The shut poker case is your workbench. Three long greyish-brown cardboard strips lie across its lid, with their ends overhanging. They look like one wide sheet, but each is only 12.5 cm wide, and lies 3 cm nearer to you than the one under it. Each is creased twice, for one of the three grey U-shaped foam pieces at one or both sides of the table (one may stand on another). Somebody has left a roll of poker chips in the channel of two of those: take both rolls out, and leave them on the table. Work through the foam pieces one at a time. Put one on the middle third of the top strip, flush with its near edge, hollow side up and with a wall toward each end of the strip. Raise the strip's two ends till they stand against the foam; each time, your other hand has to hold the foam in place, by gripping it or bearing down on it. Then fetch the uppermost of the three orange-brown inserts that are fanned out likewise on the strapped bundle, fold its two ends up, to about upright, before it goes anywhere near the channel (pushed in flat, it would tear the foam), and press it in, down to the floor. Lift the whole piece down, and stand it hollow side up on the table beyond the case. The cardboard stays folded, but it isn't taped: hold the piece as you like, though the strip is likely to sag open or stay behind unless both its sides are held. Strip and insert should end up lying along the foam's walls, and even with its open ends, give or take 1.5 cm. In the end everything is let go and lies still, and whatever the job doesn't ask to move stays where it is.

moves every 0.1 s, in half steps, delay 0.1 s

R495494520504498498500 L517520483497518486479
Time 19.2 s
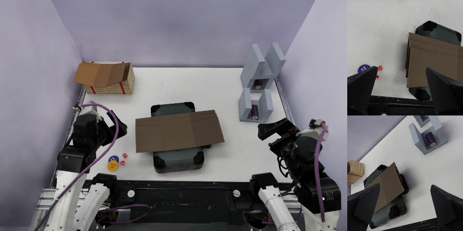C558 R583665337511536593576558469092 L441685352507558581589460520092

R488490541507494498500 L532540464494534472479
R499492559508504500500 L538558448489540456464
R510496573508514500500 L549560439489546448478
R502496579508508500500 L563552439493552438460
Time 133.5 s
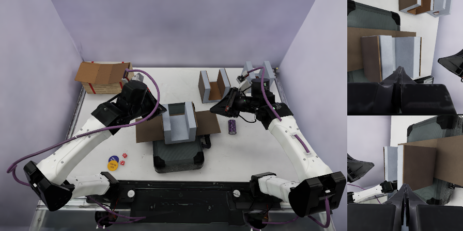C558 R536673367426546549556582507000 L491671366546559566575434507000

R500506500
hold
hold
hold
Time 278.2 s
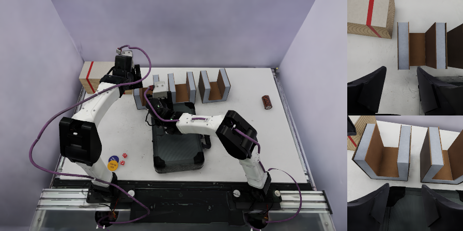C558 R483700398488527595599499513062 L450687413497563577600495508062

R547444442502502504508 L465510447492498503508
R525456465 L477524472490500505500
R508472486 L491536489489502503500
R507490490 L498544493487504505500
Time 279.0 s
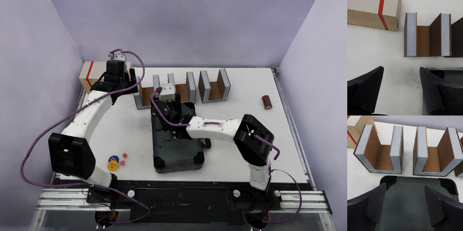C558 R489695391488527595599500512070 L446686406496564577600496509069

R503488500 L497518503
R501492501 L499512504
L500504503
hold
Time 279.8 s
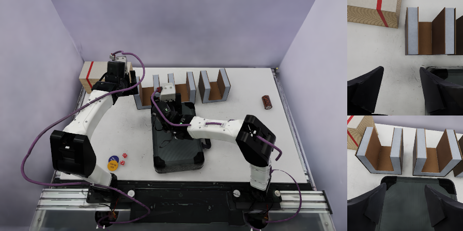C558 R489693391488526596599501512070 L446689407496566575600497508069

L500496500
L500496500
L500496500
L500496500
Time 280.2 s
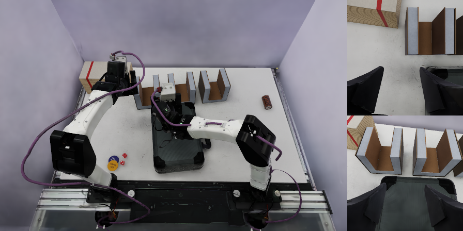C558 R489693391488526596599501512070 L446689407496566575600497508069

L500496500
L500496500
L500496500
L500496500
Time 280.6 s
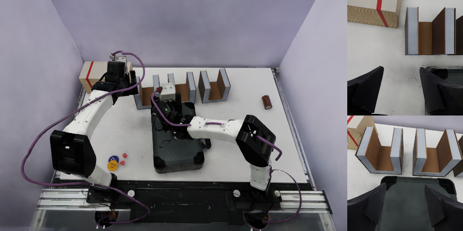C558 R489693391488526596599501512070 L446689407496566575600497508069

L500496500
hold
L500496500
done
